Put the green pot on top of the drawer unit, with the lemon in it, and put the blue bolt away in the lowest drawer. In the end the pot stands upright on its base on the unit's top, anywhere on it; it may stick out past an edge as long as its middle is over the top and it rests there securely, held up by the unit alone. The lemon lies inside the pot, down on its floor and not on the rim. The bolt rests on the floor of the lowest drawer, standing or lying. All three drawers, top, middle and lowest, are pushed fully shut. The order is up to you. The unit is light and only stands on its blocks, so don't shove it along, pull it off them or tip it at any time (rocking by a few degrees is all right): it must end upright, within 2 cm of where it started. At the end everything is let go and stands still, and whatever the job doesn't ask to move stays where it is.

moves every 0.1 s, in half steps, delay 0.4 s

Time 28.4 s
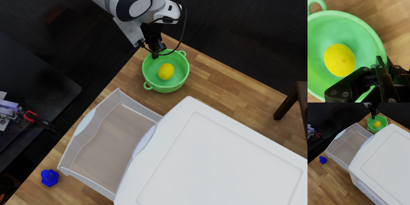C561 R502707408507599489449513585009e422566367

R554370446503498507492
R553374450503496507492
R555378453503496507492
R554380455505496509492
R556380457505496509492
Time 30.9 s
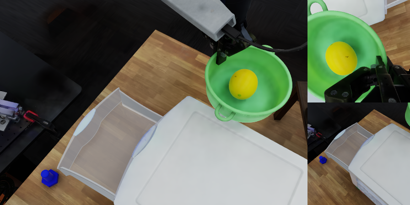C561 R533619338508599487440515578008e408548342

R465506457508484499492
R463504453508484499492
R462504451507482497492
R459504442507480497492
R469504458507482497492
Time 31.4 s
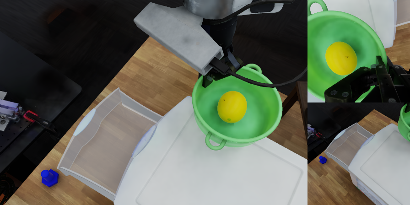C561 R525619325507599488433514573008e401544339

R467506454507482497492
R469510454507482497492
R470512452507482497492
R478510464507484497492
R487520480507486495492
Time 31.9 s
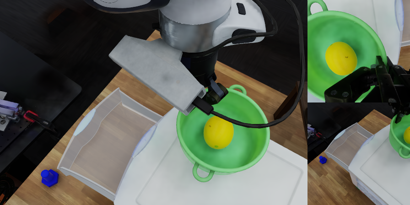C561 R517620312508599489428513568008e394541337

R497528493507488495492
R502532502507490495492
R503532505507492497492
R507524505507492497492
R509518506507494495492
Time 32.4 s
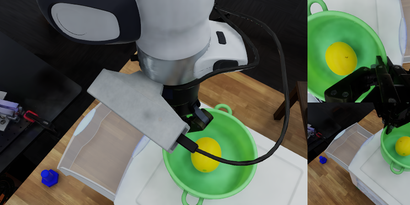C561 R511622303508599489424513563008e390539336

R513516506507494495492
R515518509507494495492
R515518509507494495492
R517516509507494495492
R517512509507494495492
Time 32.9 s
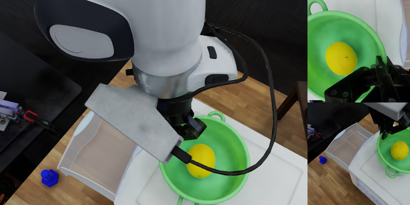C561 R510627302508599490423512562008e390539336

R517506509507496497492
R517502509507496497492
R519502509507496497492
R519502509507496497492
R519502509507496497492
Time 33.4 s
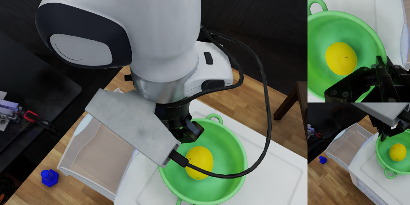C561 R509630302508599490422512562008e390539336

R517502507505496497492
R516502503
R512502500
R510502500
R509500497
R506500499
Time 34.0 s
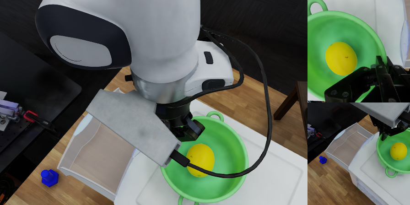C561 R510630303509599492422512561008e390539336

hold
hold
hold
hold
R496498501
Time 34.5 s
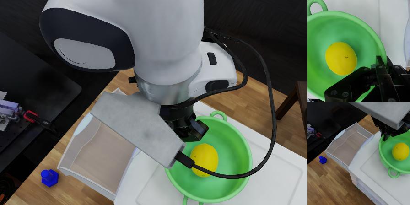C561 R512631303510599493422512561008e391539336

R496500501
R496498501
R496500501
R496500501
R496500501500500500528
R496500501500500500528
R496500501500500500527
R496500501500500500517
R496500501500500500509
R496500501
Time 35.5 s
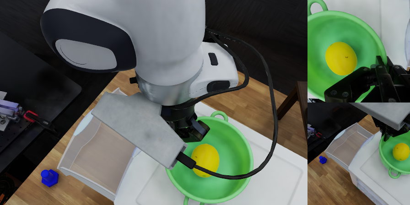C561 R512631303510599493422512561013e391540335

R496500501
R496500501
R496500501
R496500499
R496500499
R496500501
R493472503
R493446505
R479426517
R469414527498498498500
R452438543
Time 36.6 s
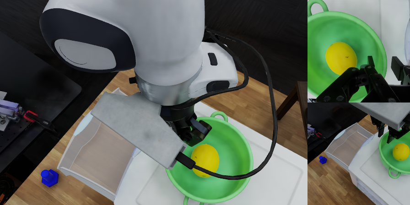C561 R512630303510599493422512561036e390539336

R438468554497498495500
R424496562497498495500
R437508550
R439516550495502493500
R439520550495502491500
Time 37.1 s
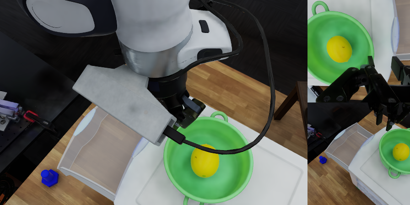C561 R507619307511599492421514560036e384537339

R433524558496504489500
R447518548496504489500
R447520548496504489500
R447526550496504489500
R442532555496504489500
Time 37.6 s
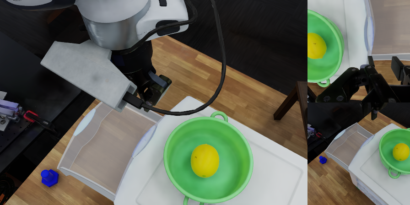C561 R495620316512599490420515558036e371534345

R454526545498504489500
R454528545498504489500
R453532547498504489500
R449540552498504489500
R460530544498502489500
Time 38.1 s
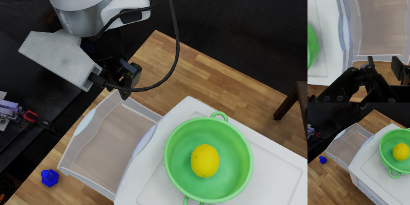C561 R484626325514598488420519557036e359533350

R458530546498502489500
R457530548498502487500
R452536555498504487500
R464526547498504487500
R462532546498502487500
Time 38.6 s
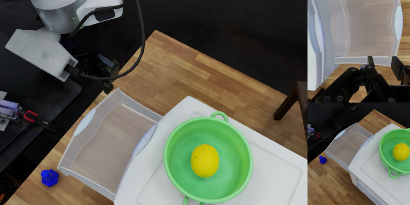C561 R474635333516598486420521557036e350534354

R464536545498502487500
R462544546498502487500
R464554545496502485500
R468562543496502485500
R478554535496502485500
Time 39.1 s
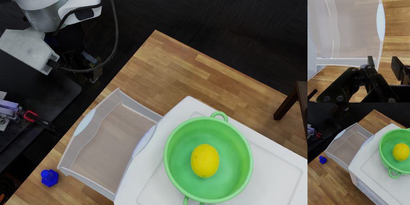C561 R465643340519597484421525556036e343536357

R487560528496502485500
R494566521494502485500
R504550515496500487500
R510562512496500487500
R516570511496500487500
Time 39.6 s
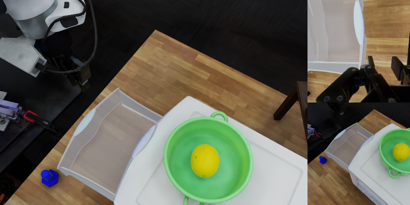C561 R457656346523596481423530556036e340537359

R520554514498500489500
R537544506496502487500
R563528501496504485500
R585514488491506480500
R602504485492508478500
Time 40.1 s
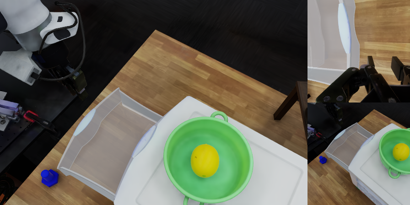C561 R454668346529593476425538555036e346537364

R614494483488510474500
R623488482485512471500
R610482486484510473500
R613478481479508470500
R617474477475508467500
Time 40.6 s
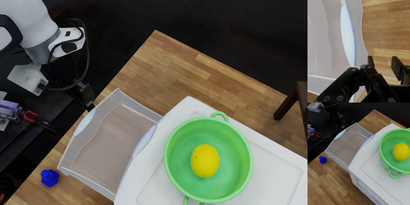C561 R460675340534588468431547555036e361539375

R615474481475508467500
R621474478473508465500
R630472477472508463500
R625472483473506465500
R624474487475506467500
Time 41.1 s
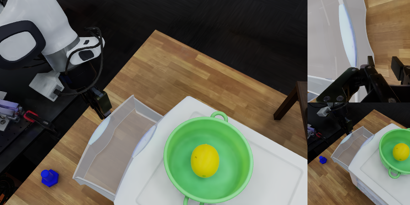C561 R473677333540581457441559555036e375548389

R621474494477504468500
R615476501481502468500
R601476513486498473500
R594478518490496476500
R589478523494494479500
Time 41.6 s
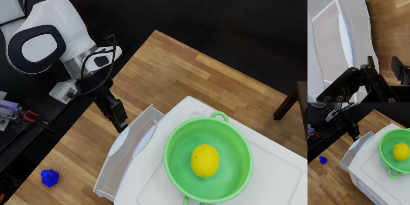C561 R484677324544568442453573550036e383565405

R587478527497492481500
R580478532499492482500
R577478535501492484500
R577480537501490484500
R578480540501490482500
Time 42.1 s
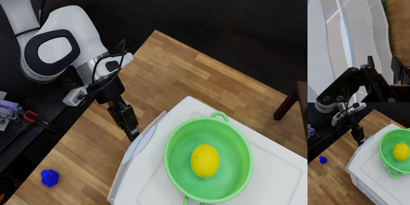C561 R491677319546559434461581544036e387578412

R579480538501490482500
R578480540501490482500
R574482543503490484500
R569482546505490485500
R565482550505490485500
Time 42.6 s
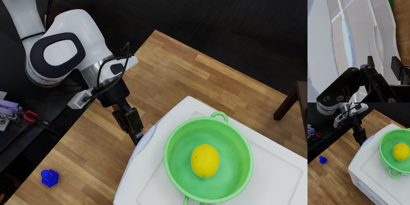C561 R494676316547556432462583542036e390582413

R562482551507490485500
R562482551506490487500
R562482551506490487500
R553482544504490489500
R536486528501494492500
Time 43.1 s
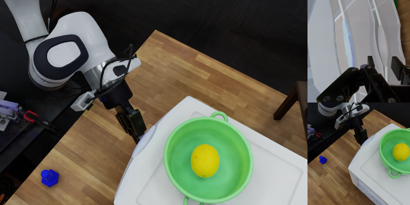C561 R496676315548554431463584540036e391585414

R518492511
R504496501
R499496496
R497498495
R497498495
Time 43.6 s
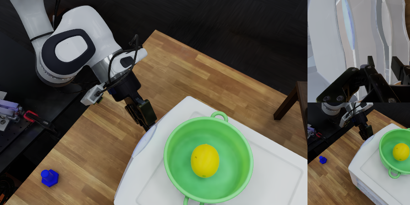C561 R504674322554553435466585541036e391585414

R497498495
R497498495
R497498495
R497498495
R497498495
R497498495
R472506497498500498491
R447516501496500497491
R439528479493500493493
R441534468488498490500
R452536461486498489500
R471534456486498489500
